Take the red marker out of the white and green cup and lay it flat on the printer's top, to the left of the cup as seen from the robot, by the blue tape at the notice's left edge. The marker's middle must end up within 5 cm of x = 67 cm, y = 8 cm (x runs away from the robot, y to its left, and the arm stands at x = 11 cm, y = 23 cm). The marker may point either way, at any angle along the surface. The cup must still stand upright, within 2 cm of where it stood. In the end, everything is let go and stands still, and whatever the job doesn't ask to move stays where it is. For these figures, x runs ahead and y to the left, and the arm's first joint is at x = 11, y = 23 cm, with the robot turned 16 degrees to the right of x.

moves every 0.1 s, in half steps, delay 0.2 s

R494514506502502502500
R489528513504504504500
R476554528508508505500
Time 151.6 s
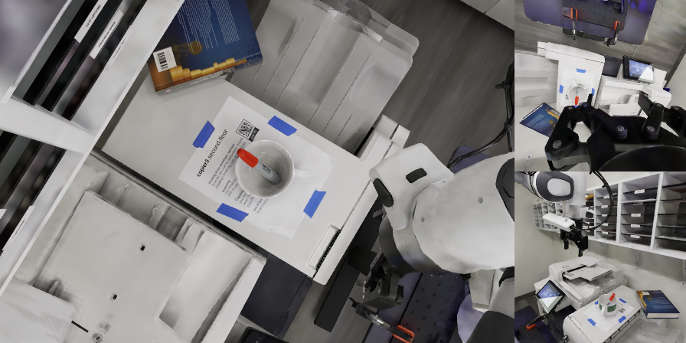C586 R538676237485597480470476408088e649601185

R466578538512510507500
R457608553517514511487
R452628565521518513487
R448644571523520513478
R447652576523522513488
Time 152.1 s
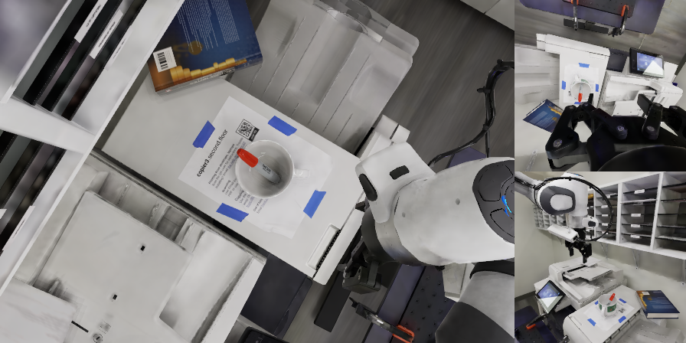C586 R532688242479597486467480408081e645599187

R443654576523522513478
R439656574523524513487
R435658572523524515479
R433660572523522513486
R435658572523520511486
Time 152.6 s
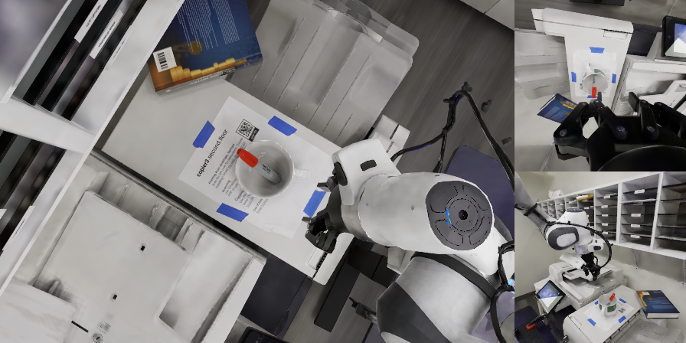C586 R522715254469595504457490410054e625594196

R449624575522516507493e260546536
R452598571522512505500e289554520
R454586557520510505500e315558514
R453592545518510507500e320566512
R456588531518508505500e338564508
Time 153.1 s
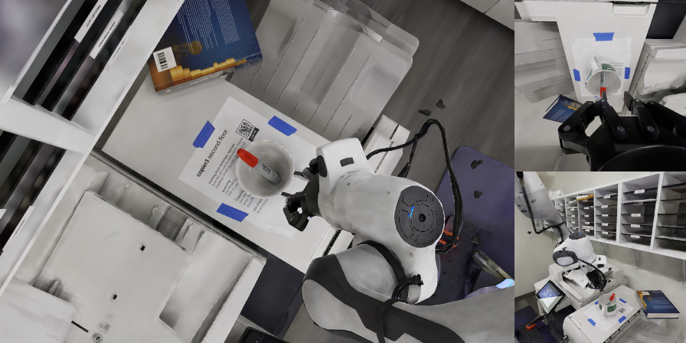C586 R515734262464592514448493415039e597595205

R450602527520510505500e329578497
R450598525520510503500e343576490
R450590527520508503500e357574483
R452568529518506501500e385562483
R458546531514502501500e417548487
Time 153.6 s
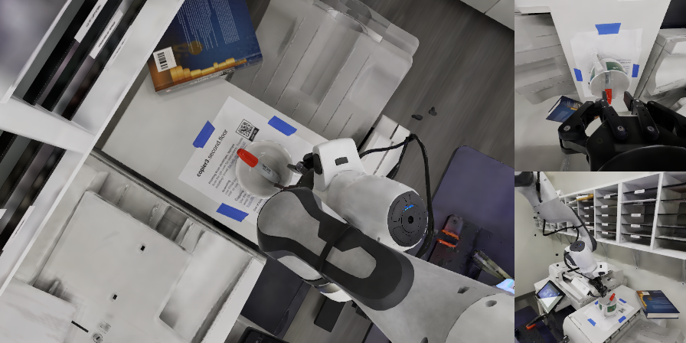C586 R512743265461590520444494417039e580601206

R468524530510500499500
R480506525508498501500
R485496519
R489492515
R491492511
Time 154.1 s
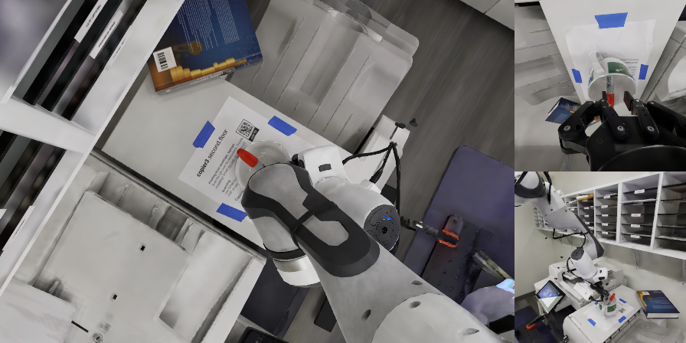C586 R508752267462589526443499418039e567608204

R493494508
R494498504
hold
hold
hold
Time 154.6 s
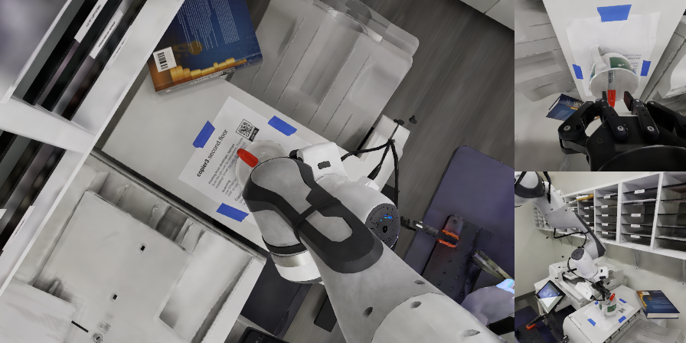C586 R507750269461588527443500418039e567608204

hold
hold
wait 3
R492514505
R486528507
R479548513500498498500
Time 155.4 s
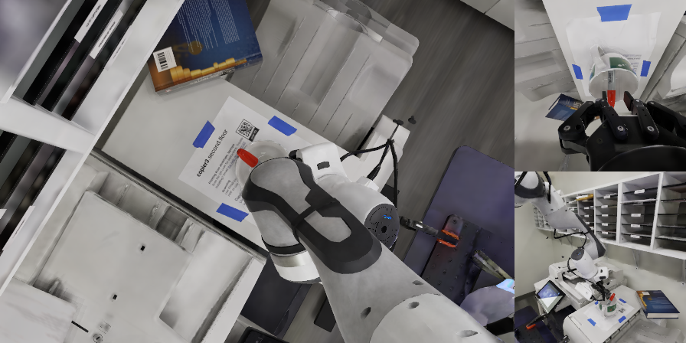C586 R507751269461588527443500418039e566608204

R473564518
R473568522
R475568522
R479558519
R483548517
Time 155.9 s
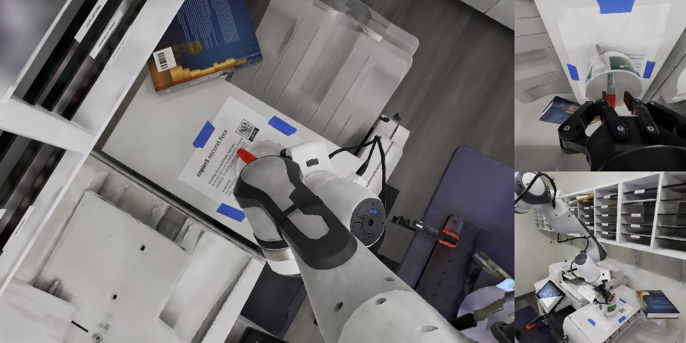C586 R502758271460588526445500416039e560614204

R485536513
R489526511
R492518507
R496510502
R498506500496504502500
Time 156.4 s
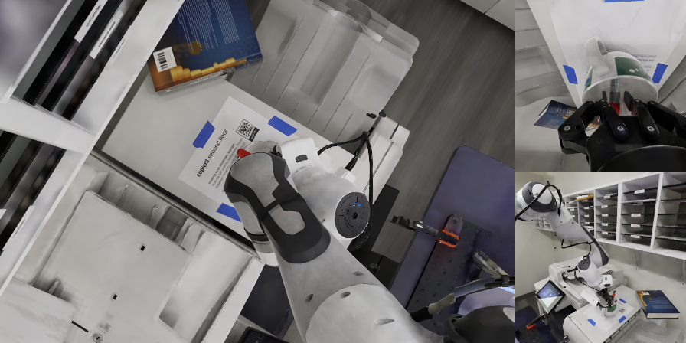C586 R500766273461588527446502416039e553620204

R498504498494504502500
R500504498494504502500
R500504498
R500502496
R500502494
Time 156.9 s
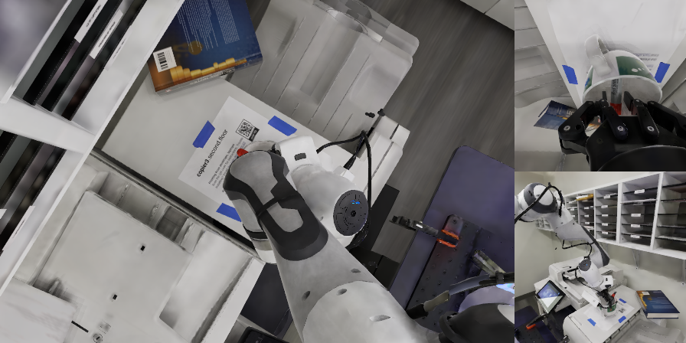C586 R499766274461588527445501417039e552621204

R500500494
R500498496
R500496498
R502496498
R502496500
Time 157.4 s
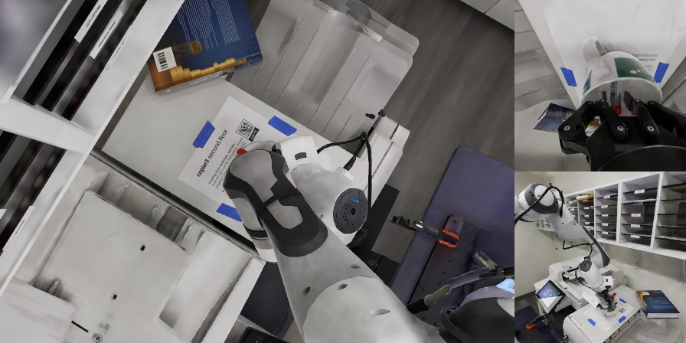C586 R499767274461588526444499417039e553621205

R502496500
R502496500502498500461
R502496498502500500461
R502496498502500500463
R502496498502500500473
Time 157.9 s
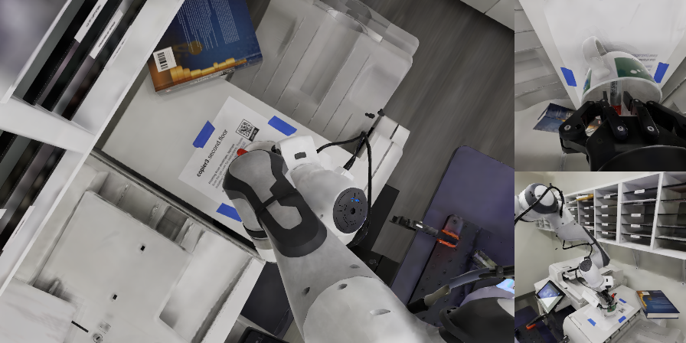C586 R499767274461588526444499417032e553621205

R502496498502500500480
R502496498502500500480
R504498500502500500480
R504498502
R506498502
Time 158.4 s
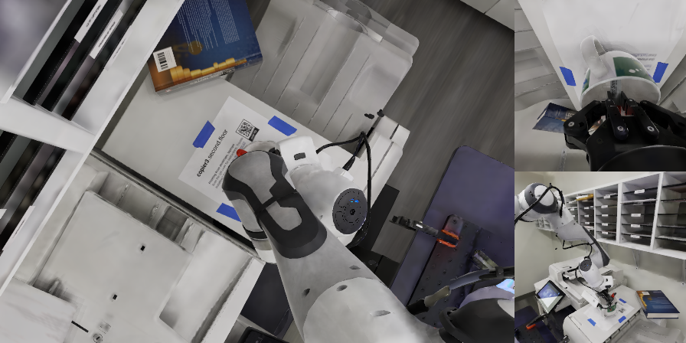C586 R499767273461588526444499417020e553621205

R504500502
hold
R500486500
R496472502
R494450504496500494490
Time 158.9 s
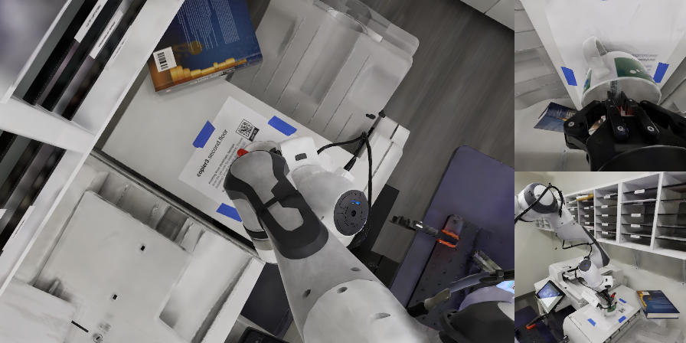C586 R499767273461588526444500417020e553621205

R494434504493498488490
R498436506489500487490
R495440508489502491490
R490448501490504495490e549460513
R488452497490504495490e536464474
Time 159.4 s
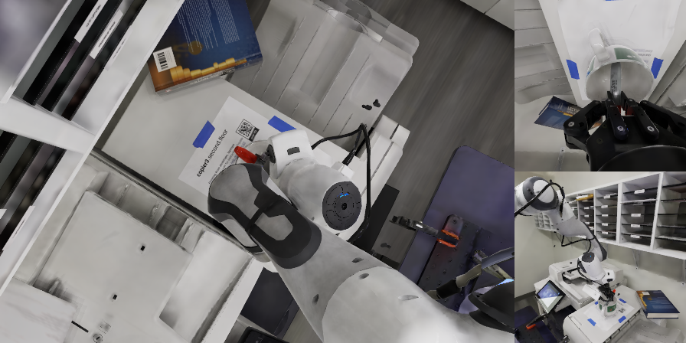C586 R499759275466591524446502416020e559616210

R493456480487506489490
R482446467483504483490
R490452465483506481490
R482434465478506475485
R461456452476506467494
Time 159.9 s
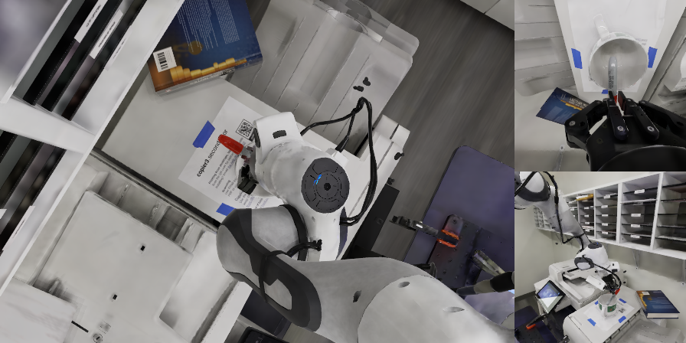C586 R495748276471594520447501415010e565610207

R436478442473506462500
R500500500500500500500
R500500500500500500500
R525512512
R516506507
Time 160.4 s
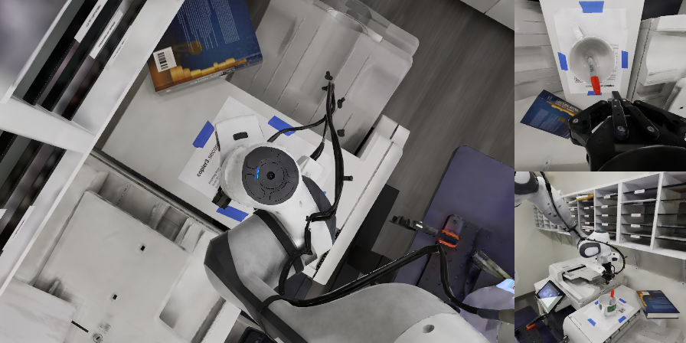C586 R488740267482598506447496415000e568607199

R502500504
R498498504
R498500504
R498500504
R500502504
